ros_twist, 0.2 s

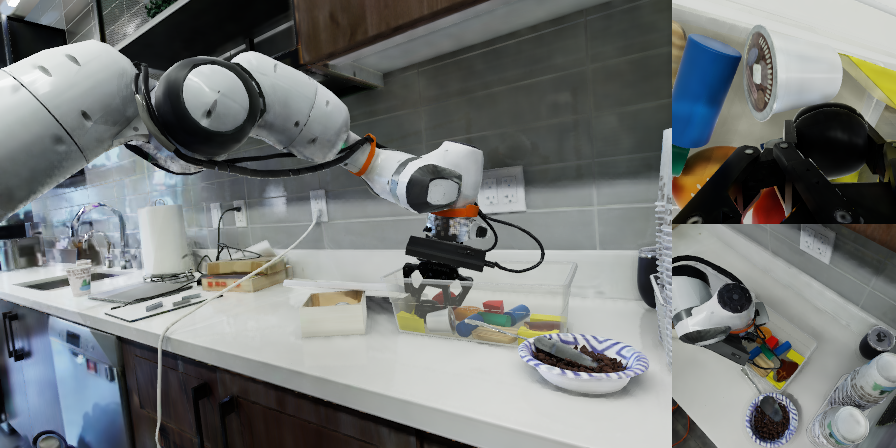R 742 -180 28, 5 30 -95, -29 92 27, 49. Camera 0 -520 279, 80 60 -6, 59 -80 -10

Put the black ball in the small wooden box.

twist: {linear: {x: -0.003, y: -0.008, z: 0.116}, angular: {x: 0.01, y: 0.01, z: -0.03}}
gripper: {position: 0.010}
